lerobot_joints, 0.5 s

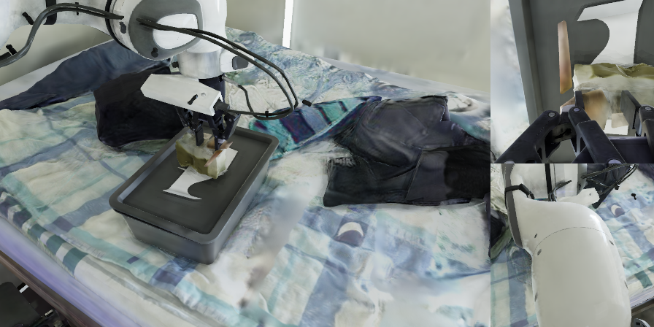R joints -2 7 -8 -99 3 106 -23, 597 -93 230, 0 2 -100, -19 98 2, 41. Camera 194 -504 657, 60 47 -65, 62 -79 0
{"j1.pos": -2.2, "j2.pos": 7.2, "j3.pos": -7.6, "j4.pos": -98.5, "j5.pos": 2.6, "j6.pos": 106.3, "j7.pos": -22.7, "grip.pos": 47}

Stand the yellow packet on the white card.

{"j1.pos": -1.7, "j2.pos": 7.2, "j3.pos": -8.2, "j4.pos": -98.9, "j5.pos": 1.6, "j6.pos": 107.6, "j7.pos": -22.4, "grip.pos": 1}
